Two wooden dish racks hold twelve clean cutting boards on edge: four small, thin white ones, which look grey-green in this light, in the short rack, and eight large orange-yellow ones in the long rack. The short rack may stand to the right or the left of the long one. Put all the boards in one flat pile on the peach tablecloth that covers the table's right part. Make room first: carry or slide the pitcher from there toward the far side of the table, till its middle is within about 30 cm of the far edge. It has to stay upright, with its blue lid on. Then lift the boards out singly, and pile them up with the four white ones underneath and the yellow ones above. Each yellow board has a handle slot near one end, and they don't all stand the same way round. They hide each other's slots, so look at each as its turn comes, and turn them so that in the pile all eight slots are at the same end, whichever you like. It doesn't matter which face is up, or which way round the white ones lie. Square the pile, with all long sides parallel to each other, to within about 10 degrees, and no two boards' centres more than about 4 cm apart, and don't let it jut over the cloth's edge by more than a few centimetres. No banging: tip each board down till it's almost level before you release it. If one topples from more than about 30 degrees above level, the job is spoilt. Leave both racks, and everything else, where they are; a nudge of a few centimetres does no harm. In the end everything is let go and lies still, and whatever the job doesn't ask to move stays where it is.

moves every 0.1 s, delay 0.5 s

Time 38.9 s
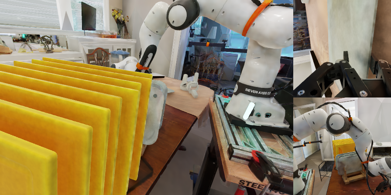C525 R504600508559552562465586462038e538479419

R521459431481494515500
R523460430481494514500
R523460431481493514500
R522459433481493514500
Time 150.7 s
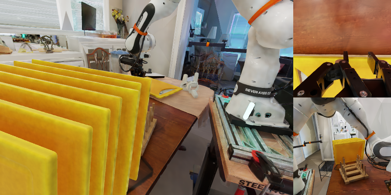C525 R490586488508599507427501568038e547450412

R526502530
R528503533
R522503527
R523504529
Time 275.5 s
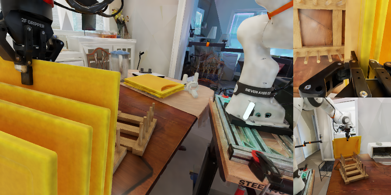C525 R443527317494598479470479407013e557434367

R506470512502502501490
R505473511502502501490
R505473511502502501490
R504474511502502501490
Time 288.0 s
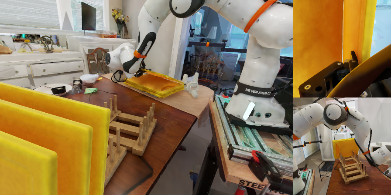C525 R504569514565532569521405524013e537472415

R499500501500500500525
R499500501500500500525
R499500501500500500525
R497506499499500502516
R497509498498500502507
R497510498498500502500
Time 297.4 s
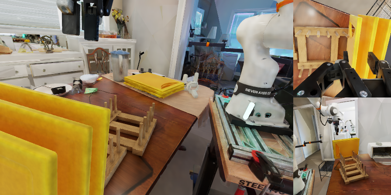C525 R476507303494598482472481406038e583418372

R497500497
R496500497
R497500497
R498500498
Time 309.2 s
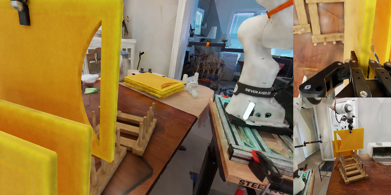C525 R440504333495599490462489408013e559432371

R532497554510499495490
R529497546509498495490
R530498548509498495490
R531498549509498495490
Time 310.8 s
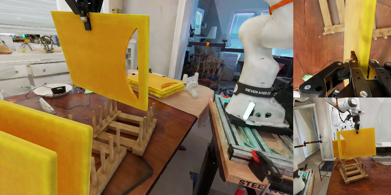C525 R454504377506599513452514413013e569424379

R534500553510497492490
R531499544509497493490
R532499545508497493490
R533500547509497492490
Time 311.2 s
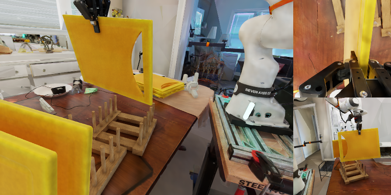C525 R457506389509598518450521416013e570423381

R534500552509497492490
R531499544508497492490
R531499545508497492490
R532499546508497492490
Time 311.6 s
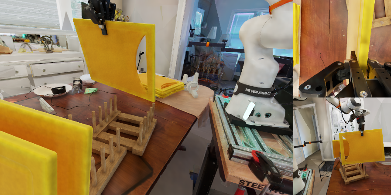C525 R461508402513596524448527419013e571423383

R533500551509497491490
R530499543508496492490
R530500544508496492490
R530501546508496492490
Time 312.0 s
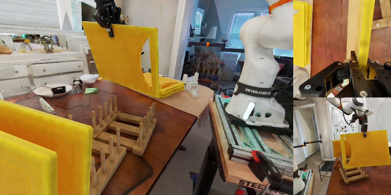C525 R465509412517595528447533421013e571422385

R530502550509497492490
R526501543508496492490
R525502545508496492490
R524504546508496492490
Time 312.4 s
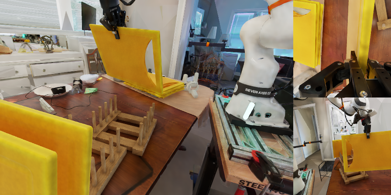C525 R469511423521592532447538425013e571422386

R524506551508496492490
R521505544507495492490
R521506546508496492490
R522506547508496491490
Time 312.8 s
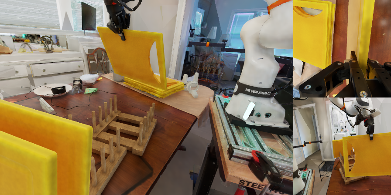C525 R475512435526589536446545429013e571422388

R523507551509496491490
R521505543507495491490
R521505545507495491490
R522505547507496491490
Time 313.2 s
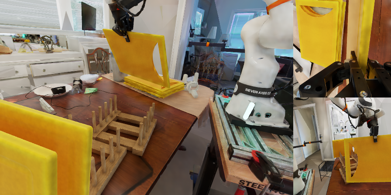C525 R478515446529587539446549432013e570423390

R523506552508496490490
R521504544507496490490
R521505546508496490490
R521505548508496490490
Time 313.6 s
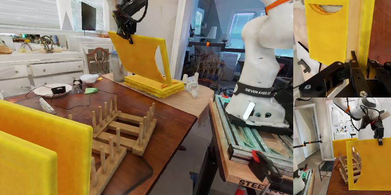C525 R482517456533585542446553435013e568424391

R521505552508496489490
R519502545507496490490
R519502547507496489490
R519502549508496488490
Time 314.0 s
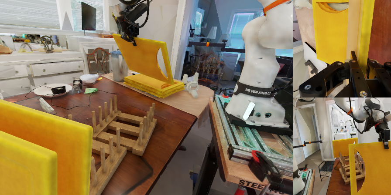C525 R486521468537581545446558439013e566426394

R520503553508496488490
R518501545507496488490
R519503547507496488490
R520504549507497487490
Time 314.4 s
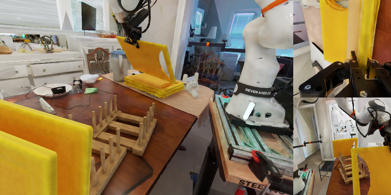C525 R490524478540578548446562443013e563428396

R521506553508497486490
R519503546507496487490
R519507546508496486490
R519510546509496485490
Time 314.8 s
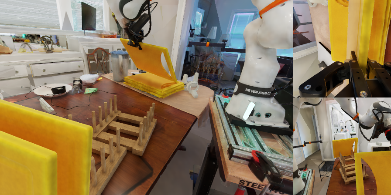C525 R493527490544574551447567447013e559432399

R521513549510497484490
R519509542509497485490
R518517534510497484490
R516524526512497483490
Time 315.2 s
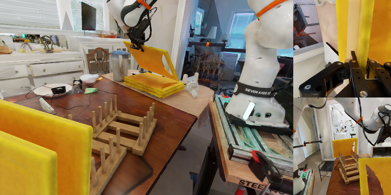C525 R497531500548570553449572452013e555437402

R516532522515497482490
R514524518513497484490
R513525516513497483490
R511522515513497483490
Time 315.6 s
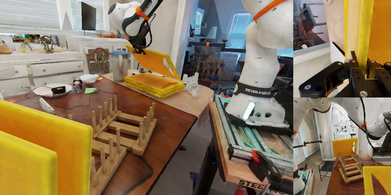C525 R500538509553563556455577456013e549443404

R511520515513497483490
R513514513512498484490
R514512512511499486490
R515508511510500487490
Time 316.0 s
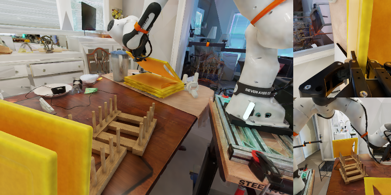C525 R501550511558554561461584462013e543453405

R516508509508500488490
R517507508507500488490
R518507508506500489490
R519506507505500489490
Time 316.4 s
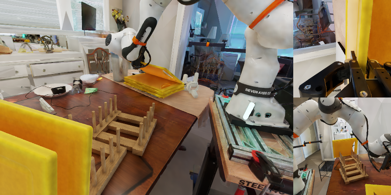C525 R500558512560547565467588467013e538461405

R520506507504500489490
R520507506504500490490
R520508506504501490490
R521507505503501490490
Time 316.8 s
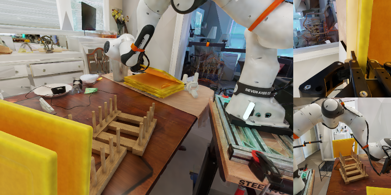C525 R499562513561541568470591472013e536467405

R521505505503501490490
R521503505502501491490
R522501505502501491490
R522500505502501491490
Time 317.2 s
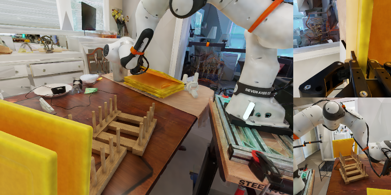C525 R499564513561539569471592474013e535470404

R522500505502501491490
R520500505501501492490
R516499504501500494490
R510497502500500496490
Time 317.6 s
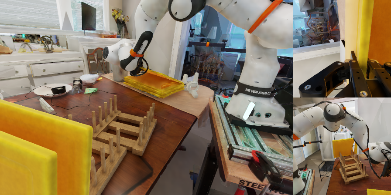C525 R499565513561538569472593475013e534472405

R505496500
R501494499
R498494498
R498494498
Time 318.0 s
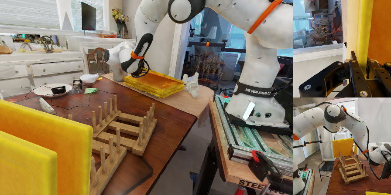C525 R503566515564533569477595477013e534473405

R498494498
R498494498
R498494498
R499495498
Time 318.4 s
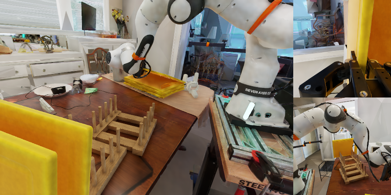C525 R505567515565532569479595477013e534474405

R500497498
R501499498
R502499499
R502500500
R502500500
hold
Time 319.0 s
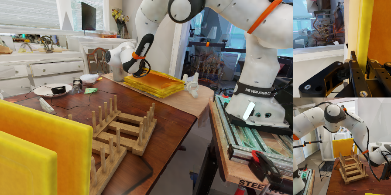C525 R504566515564532570478595476013e534473405

hold
hold
hold
R500499500500500500525
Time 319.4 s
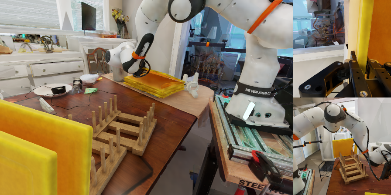C525 R504566515565532569479595476013e534473405

R500499500500500500525
R500499500500500500525
R498506499499500502516
R497510498498500503507
R498510498498500502500
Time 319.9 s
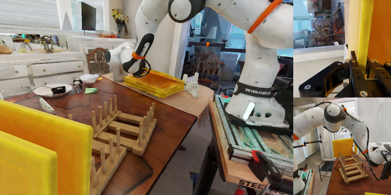C525 R504566514565532569479595476013e534473405

R498510499498500502500
R498510499498500503500
R498510500498500503500
R498507500
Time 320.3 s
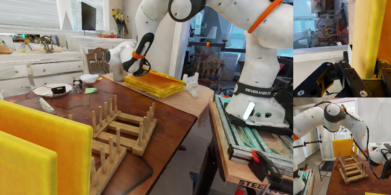C525 R505563515565529570481596478038e534472405

R499505501
R499503501
R498518500496500504500
R496532499492500508500
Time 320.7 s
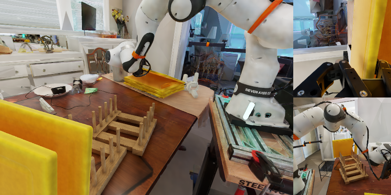C525 R504564514565531570480595477038e534472405

R497532499492500507500
R497535498490500508500
R497536497489500510500
R493531491490501508500
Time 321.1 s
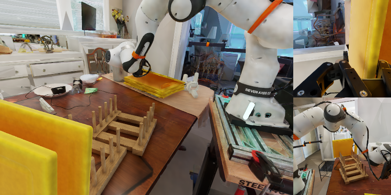C525 R504565514565532569479595476038e534472405

R489523486492501506500
R484513481494501504500
R479507477495500503500
R475490475491500507500
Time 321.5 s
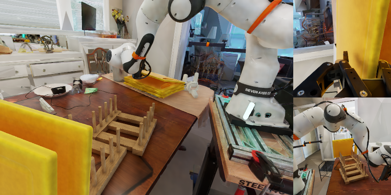C525 R502575513560544567470590468038e534473407

R475473473487500511500
R478449475482501515500
R482431477478500518500
R493444483483500513500
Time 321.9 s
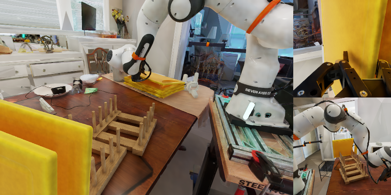C525 R500580510559550564466587463038e535472408

R502468486487500509500
R507497486491500505500
R506517486494500502500
R503522488495500501500
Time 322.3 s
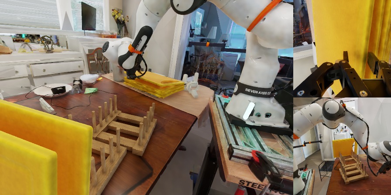C525 R490571504552563557457577454038e538464407

R501519491496500501500
R500512496
R499506501
R499502502
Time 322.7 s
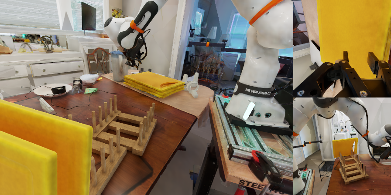C525 R490557503547571552451570448038e544451408

R499501502
R498500501
R498500500
R498500501
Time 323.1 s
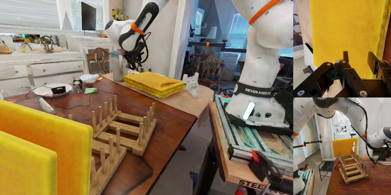C525 R491562499546573550451568445038e545451408

R498500501
R499500501
R499500501
hold
R488498487500499502500e499498495
R459493448496497508500e501490482
R421483387491494516500e504478463
R432481397492495513500e505478465
R418464343487492518500e514466451
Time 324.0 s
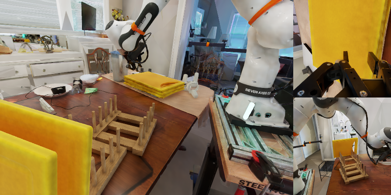C525 R490563500546574549451567445038e545451408

R451469386490495512500e515471465
R444454328484492516500e525461454
R470464374488494511500e523468467
R470446305480490514500e535459455
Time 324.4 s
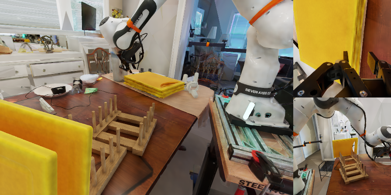C525 R472563479534582546446557438038e544450403

R490459357485493509500e530467468
R502439296479489512500e544460459
R514454357485493507500e537468473
R535435307479489508500e549463468
